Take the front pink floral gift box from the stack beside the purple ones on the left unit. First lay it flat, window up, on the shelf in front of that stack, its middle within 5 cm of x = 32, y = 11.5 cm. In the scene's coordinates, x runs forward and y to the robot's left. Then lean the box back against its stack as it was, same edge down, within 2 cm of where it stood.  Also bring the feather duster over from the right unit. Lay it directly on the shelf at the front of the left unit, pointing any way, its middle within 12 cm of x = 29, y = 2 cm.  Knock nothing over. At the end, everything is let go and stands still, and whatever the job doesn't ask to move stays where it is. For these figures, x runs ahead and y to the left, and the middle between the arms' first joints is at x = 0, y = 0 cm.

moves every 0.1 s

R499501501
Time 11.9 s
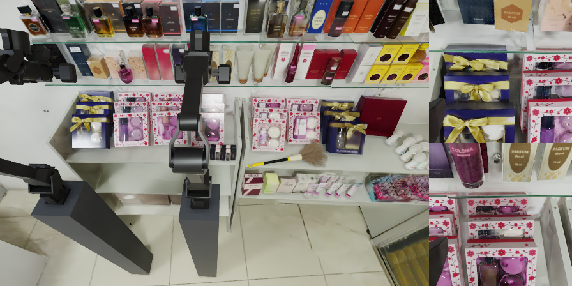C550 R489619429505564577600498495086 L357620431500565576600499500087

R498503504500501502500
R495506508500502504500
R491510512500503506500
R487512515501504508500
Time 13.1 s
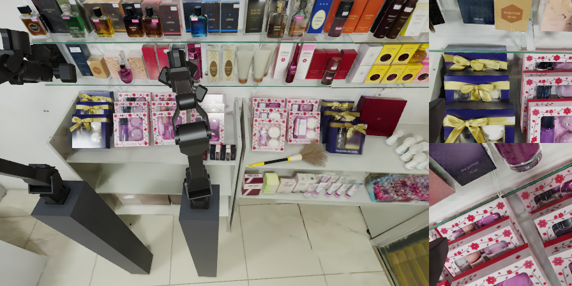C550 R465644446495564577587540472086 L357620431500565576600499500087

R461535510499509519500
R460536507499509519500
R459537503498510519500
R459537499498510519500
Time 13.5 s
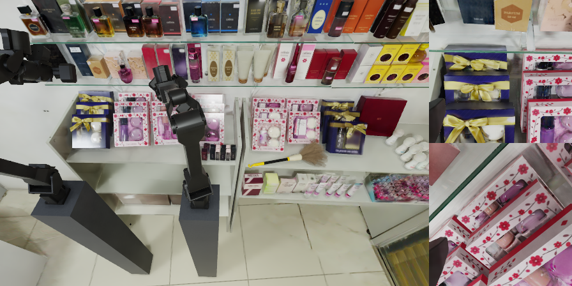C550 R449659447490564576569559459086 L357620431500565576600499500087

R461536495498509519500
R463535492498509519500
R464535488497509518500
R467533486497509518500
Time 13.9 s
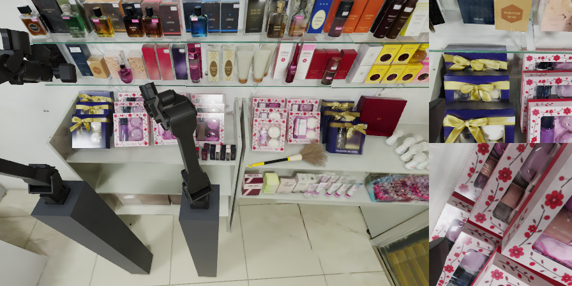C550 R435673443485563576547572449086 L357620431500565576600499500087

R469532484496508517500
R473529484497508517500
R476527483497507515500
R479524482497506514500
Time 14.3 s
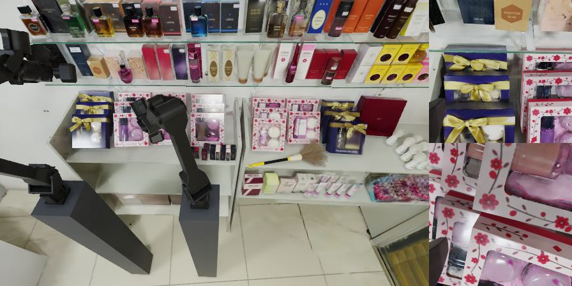C550 R424685436480563575525578442086 L357620431500565576600499500087

R482521483497506513500
R485518485497506511500
R488514487498505509500
R491511489498503507500
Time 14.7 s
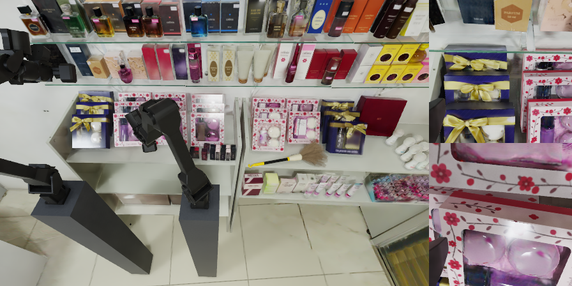C550 R419692430477562575510578438086 L357620431500565576600499500087

R494508492499502506500
R496504496499502504500
R498501498
hold
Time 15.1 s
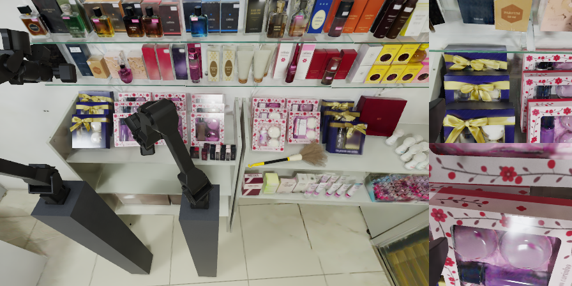C550 R418694428476562574506577437086 L357620431500565576600499500087

hold
hold
R500499502
hold
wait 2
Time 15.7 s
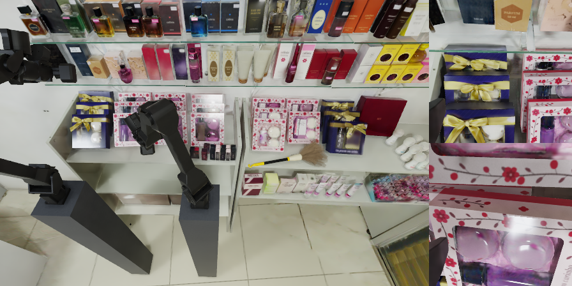C550 R418693428476562575505578437086 L357620431500565576600499500087

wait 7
L500501501
L501506505500498497500
L502512510500496494500
L504519515500495491500
L505526518500493488500
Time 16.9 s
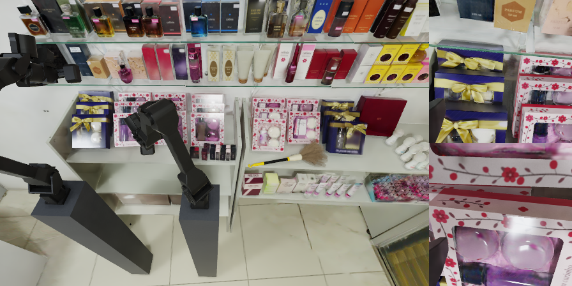C550 R418693428476562575505578437086 L358626435502565576599490506087

L506532520500491485500
L506536520500490483500
L507541519500489482500
L508546517499488480500
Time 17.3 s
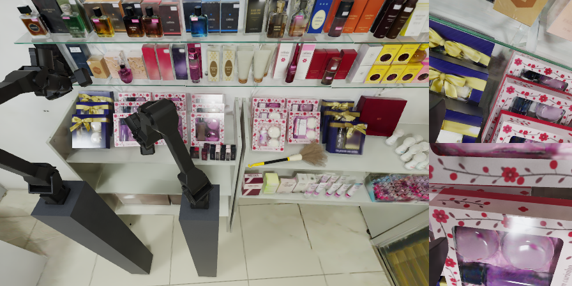C550 R418693428476562575505578437086 L360641443506564576592467521087

L508548514499488479500
L509550510499488478500
L509551505499487477500
L508551499498486477500
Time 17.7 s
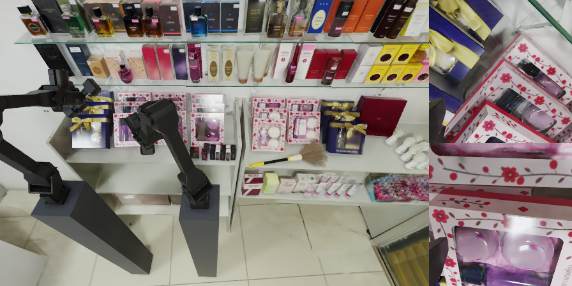C550 R418693428476562575505578437086 L364661446511563577572442538087

L508549494497486476500
L508546490497487477500
L508542486497488478500
L507539482497488478500
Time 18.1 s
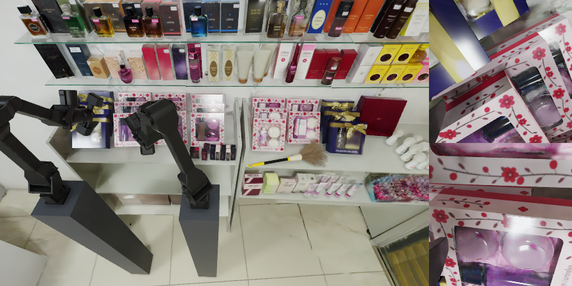C550 R418693428476562575505578437086 L367679441516562577543426552087

L506534480497488479500
L506529478497489481500
L505524479497490482500
L504519480497492484500
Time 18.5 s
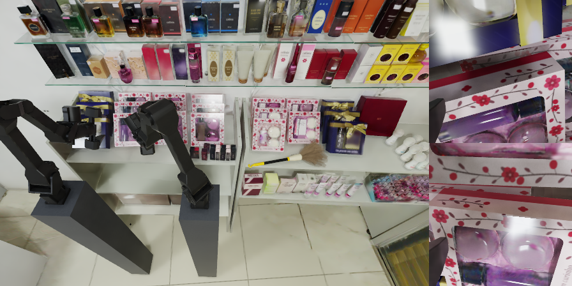C550 R418693428476562575505578437086 L369690432520561577514421559087

L503514482497493487500
L502511484498494490500
L502508488499496492500
L501504493499498495500
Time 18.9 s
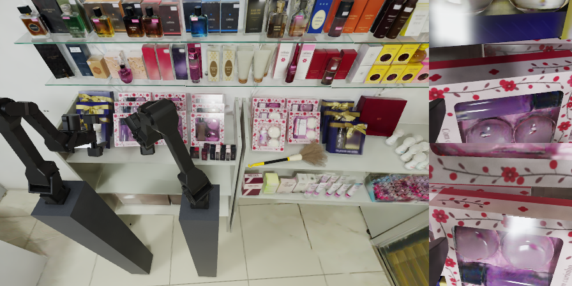C550 R418693428476562575505578437086 L370694427522560577498421562087

L500501498
hold
hold
hold
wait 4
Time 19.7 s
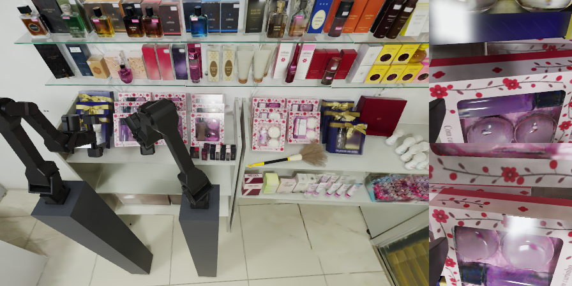C550 R418693428476562575505578437086 L370694426523560576497422562087

R500501502501500500474 L501501502500500501474
R500503503501500500474 L501503503500500501474
R499505506500500501487 L501506507501499501489
R499508508500500501508 L501507510501499501510
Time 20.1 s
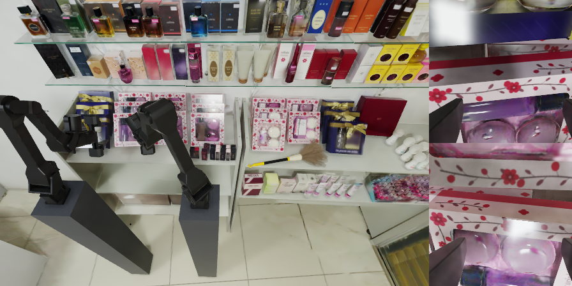C550 R418695430476562575505578437061 L370695428522560577498422562062

R499509509 L502508511
R498509510501500501500 L502508511
R498509511 L502508511
R498509510 L502509511500499501500
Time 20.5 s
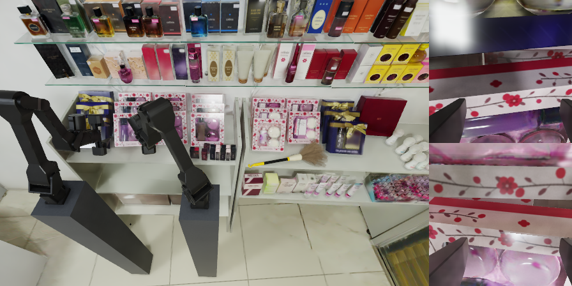C550 R417699434475561575503578438059 L371699432522560577499421562060

R499508511501500501500 L500509511
R499509510 L499509511
R500509510 L499509511
R500508510 L500509510
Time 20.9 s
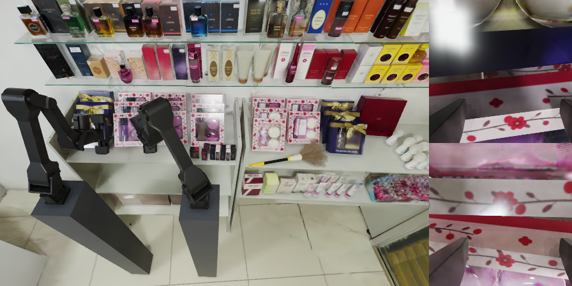C550 R417703438475560576503579438059 L371702437520560577498421562060

R499506506 L499505506
R499505506 L499505506
R499505507 L499506507
R499505506 L499505506
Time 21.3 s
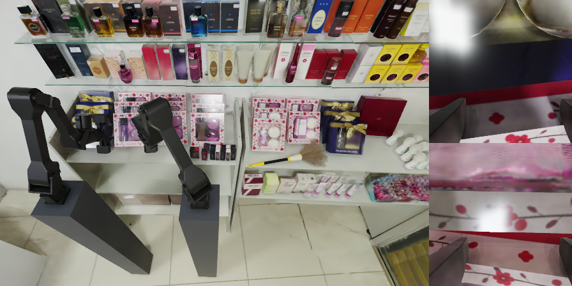C550 R417705440475560576503579438059 L371704439520560577498421562060

R499503504 L502504503
R496501503 L503502503
R494501502 L505501502
R492500500 L507500501
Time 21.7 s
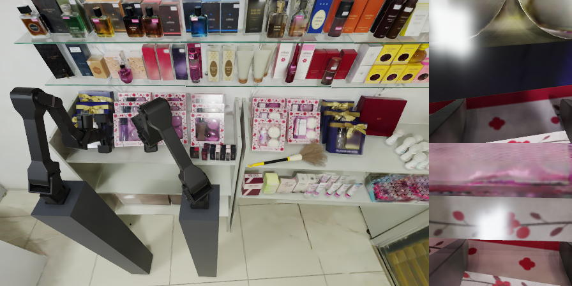C550 R417706442477560576503579438059 L371705440519560577499421562060

R493499499 L507500500
R493499499 L506500500
R493499499 L505499499
R494495497 L505497497
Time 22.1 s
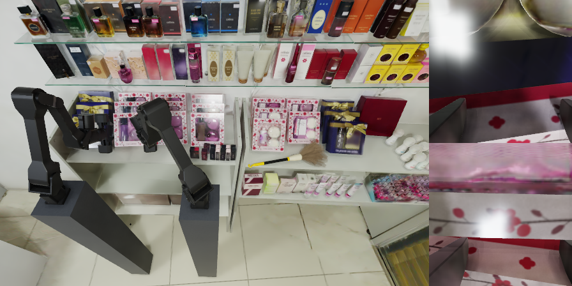C550 R416706442478561577503579438059 L371705440517561578498421562060

R494492495 L504494495
R495491492 L504491493
R495488491 L504489493
R494489492 L505491494
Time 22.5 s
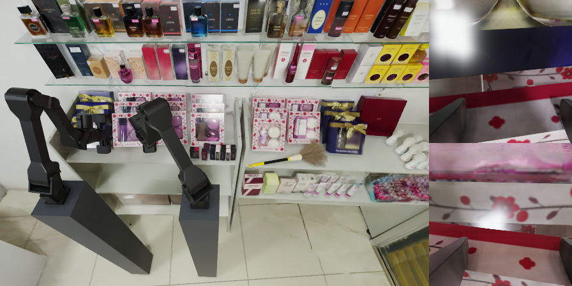C550 R416704439478561576503578438059 L371703438517561577499422562060

R494491495 L504493496
R495495497 L504496498
R494495498 L504498499
R494496499 L504498500
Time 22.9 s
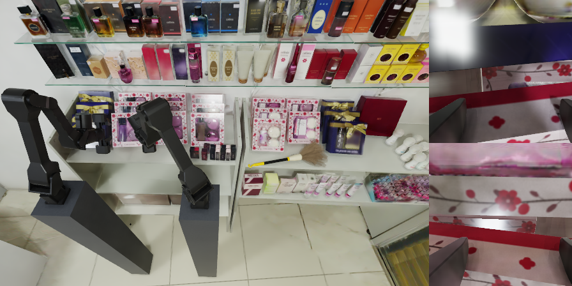C550 R416703438478561576504578438059 L371702437517561577499422562060

R494497499 L504498500
R494496499 L504498501
R494496499 L504498501
R495496500 L504498501
R495497500 L504498501
R494497499 L504498501
R494497499 L504498501
R494496499 L504499500
R494496499 L504499500
R495497500 L504498501
R494498498498499502500 L504500499499502499500
R494498496497499501500 L504500497498502499500
R495501492494498501500 L504503493494501499500
R494503489491498501500 L504505491491501499500
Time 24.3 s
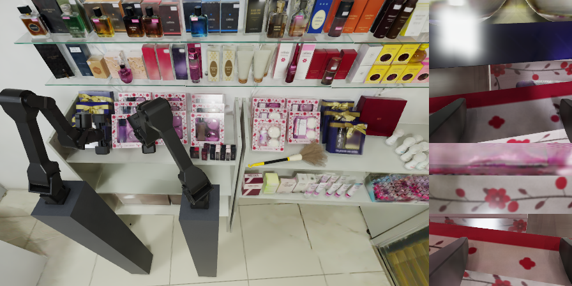C550 R417704436479566572504574433059 L371703435517566573499426567060

R494504487489499501500 L504507488489501499500
R494504486488499501500 L504506488488501498500
R495504487488499501500 L503506489489501498500
R494504487489499501500 L503506489489501498500
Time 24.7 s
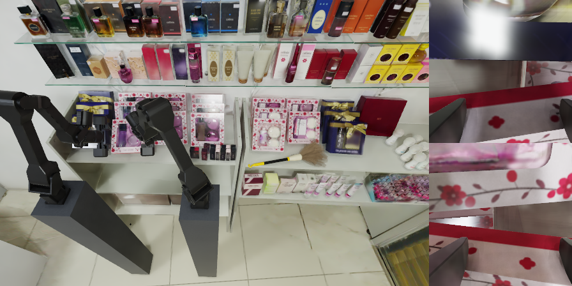C550 R417707431480578560504561421059 L371706429518577561498438579060

R494504487489499502500 L504507488488501499500
R495505486488499502500 L504506489488501499500
R494504487488498501500 L503506488488501498500
R494504487488499501500 L503506488488501498500
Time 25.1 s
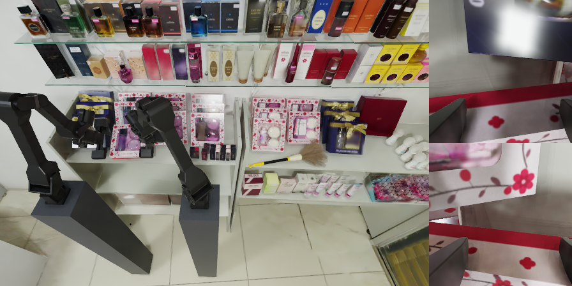C550 R417710425480587546503547412059 L371709424518586547498453588060

R494504487489499501500 L504506488488501498500
R495505487489499501500 L504506489489501499500
R495504487488499501500 L503506489489501499500
R494503488489499502500 L503506489489501498500
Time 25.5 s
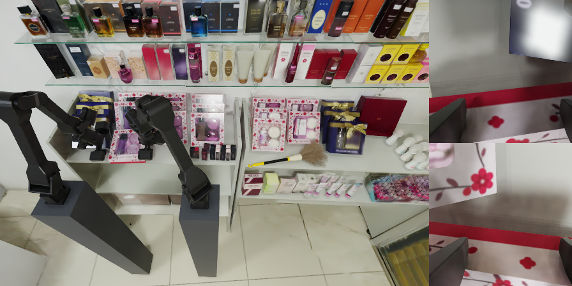C550 R417712420481593531503532405059 L371712419518593532498468595060

R495501492493499502500 L504504492493500498500
R495502493494499501500 L504503495494500499500
R495503493494499501500 L503504494494501499500
R494503493494499502500 L503504495494501498500
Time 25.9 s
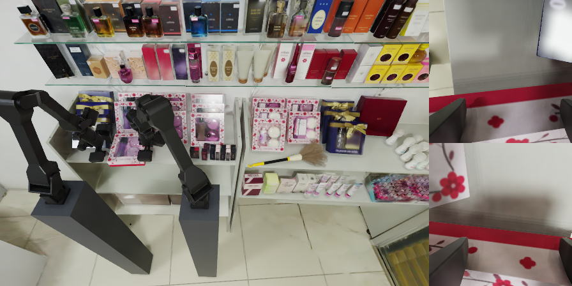C550 R417714417481596522502523403059 L371714416519596523497477597060

R494503495496499502500 L503506495496500498500
R495504497 L503506498498500499500
R495504498498500501500 L503506498498501499500
R495502498 L504503500
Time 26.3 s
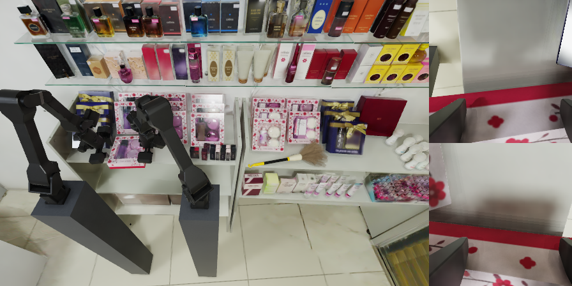C550 R417717415481597518502519402059 L371716415519596519497481598060

R495501500 L503503501
R495502500 L503503501
R495501500 L503504501
R497500500 L501502501
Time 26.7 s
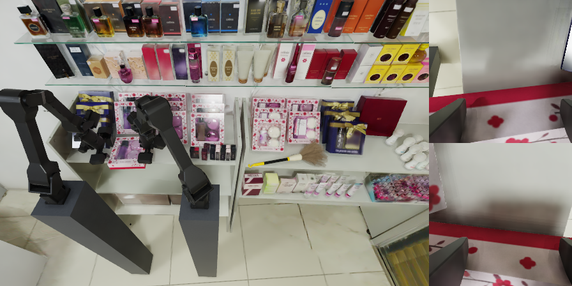C550 R417718415481597518501518402059 L371717415519596519498481598060

R498499500 L499500500
R499499500 L500500500
R500499500 L499500501
R501498501 L498500500
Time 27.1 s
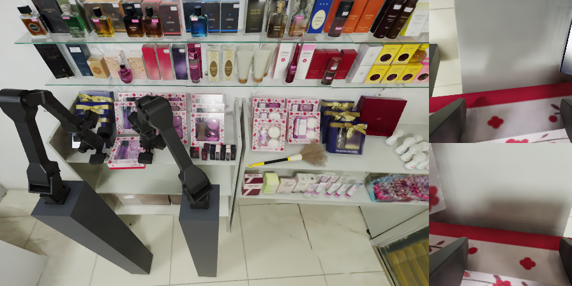C550 R417718415479596518501518402059 L371717415521596519498481598060

R502498500 L497500500
R503499500 L496500499
R504499500 L496500499
R503500499 L497500499
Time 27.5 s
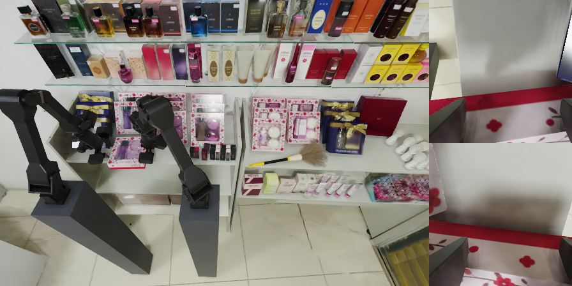C550 R417717415478596518502518402059 L370717415522596520498480598060

R503500500 L497500500
R504500500 L496500499
R503500500 L497500499
hold
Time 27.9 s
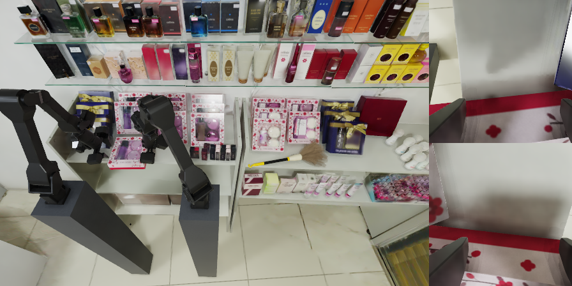C550 R419717415478596518502518402059 L369717415522596520498480598060

hold
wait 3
R497499500 L502500501
R495499500 L504501500
R490499500 L508500501
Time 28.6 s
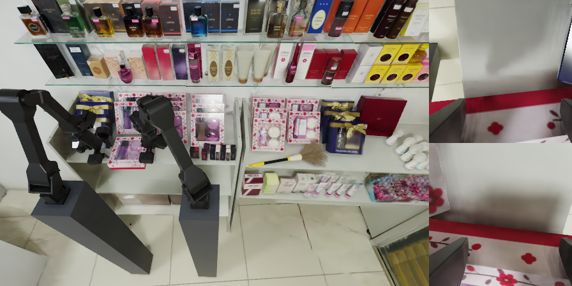C550 R417717415478596518502519402059 L370717415522596519498481598060

R489500500 L511500501
R491499500 L509499501
R493498500 L506498501
R494492500 L505493502
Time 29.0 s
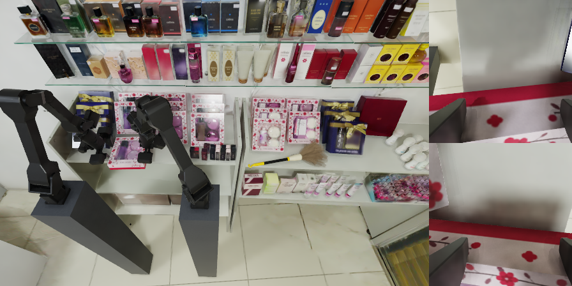C550 R416717415481597518502518402059 L371717415519596519498481598060

R495489501502499501500 L504489503
R495487505505499502500 L504488506505500499500
R495487509508499502500 L503488511509500499500
R495488512511499502500 L503490512512500499500
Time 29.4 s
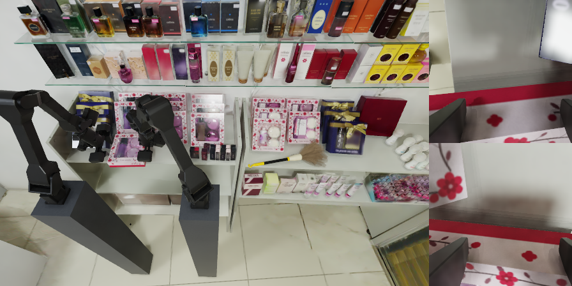C550 R417714418481595524502525403059 L371713417519595526497474597060

R496489513513499502500 L503490514513501499500
R496489514514499502500 L504490515514501499500
R496490514514500502500 L504490515513501499500
R495489515514499501500 L503491515513500499500
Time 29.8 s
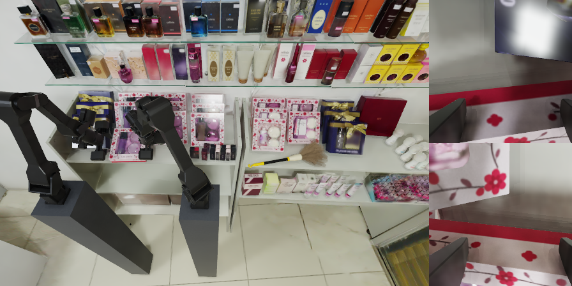C550 R417711423480589541502542409059 L371710422519589542498458591060

R495490514513499501500 L503490515514501499500
R495489514513499502500 L504490515514501499500
R495489514513499502500 L504490515514501500500
R495489514513499502500 L504490515514501500500
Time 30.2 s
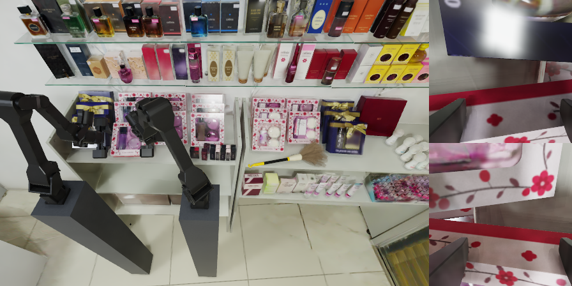C550 R417708429480580556503558418059 L371707428518580558498442581060

R494489514514499502500 L504491514513501499500
R495490513514499502500 L504491514513501499500
R494490513514498501500 L504490514514501499500
R494489513513499501500 L504491514513501500500
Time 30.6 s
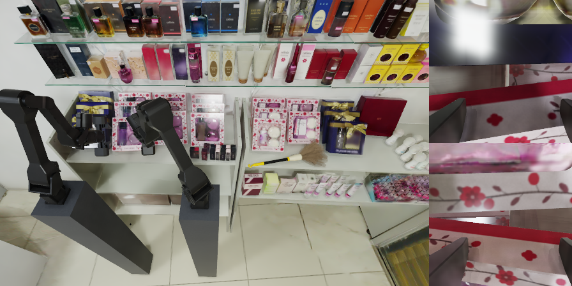C550 R416705435479569570503572430059 L371704433517568571498428569060

R495490513513499502500 L504491514513502500500
R495494512510498502500 L504495513510502499500
R495498512507498502500 L504499512507501499500
R495503510504499501500 L505503511504501499500
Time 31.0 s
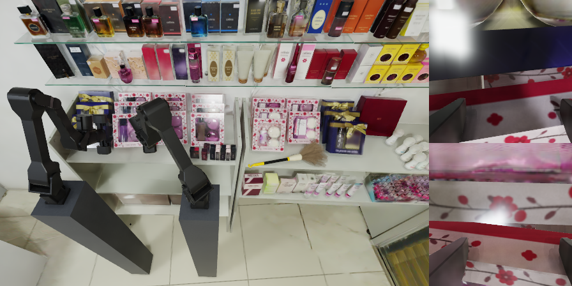C550 R416704440478560577503579439059 L371704438517560578498421561060

R495505509 L504507510
R495503506 L503505508
R496502504 L504502505
R500501500499499501500 L501500501499502499500
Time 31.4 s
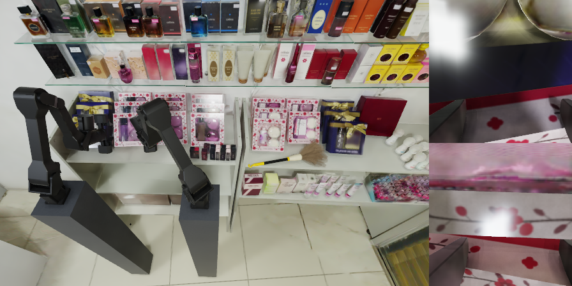C550 R416706442478559578503580440059 L371705441517559579498420560060

R504500498498499501500 L497499500
R504498495498499501500 L497497496499502500500
R503496493 L498495494
R502493492 L499493492
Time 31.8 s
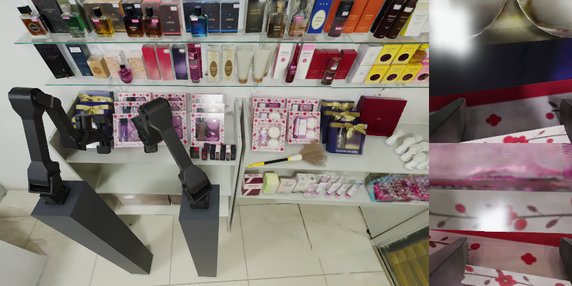C550 R417704440475560576503579439059 L371704439520560578499421561060

R501491490 L500491490
R501490490 L501491489
R501490489 L500491489
R502491489 L499491489
